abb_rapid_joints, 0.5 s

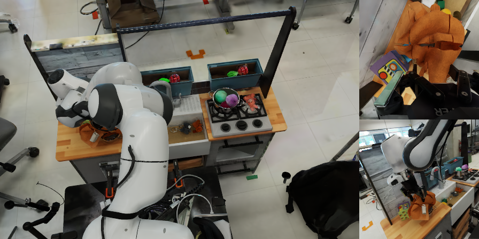R joints -11 59 38 -93 -60 128 -63, 617 207 130, 5 -20 -98, -87 -49 6, 72. Camera -139 -80 1271, 53 -6 -84, -12 -99 0
MoveAbsJ [-10.8,59.0,37.7,-93.5,-60.2,128.0,-62.7], vmax, fine, tool0;
g_MoveTo 71.8;

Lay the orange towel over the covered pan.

MoveAbsJ [-11.7,57.1,38.5,-95.3,-59.4,127.4,-63.0], vmax, fine, tool0;
g_MoveTo 88.5;
